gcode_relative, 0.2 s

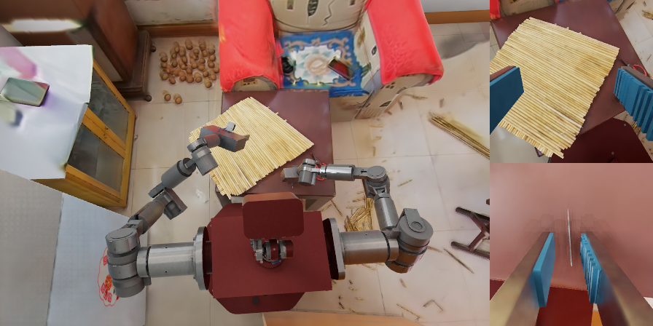R 348 -193 31, 4 7 -100, 1 -100 -7, 21. L 459 59 376, 46 -42 -78, -49 -85 17, 73. Camera -20 50 1416, 33 -1 -95, -6 -100 -1

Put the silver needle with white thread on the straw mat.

T1 G91 G1 X1.1 Y-0.5 Z-1.2 A-1.4 B0.7 C1.5 S20.7
T2 G91 G1 X0.0 Y0.0 Z0.0 A0.0 B0.0 C0.0 S74.0
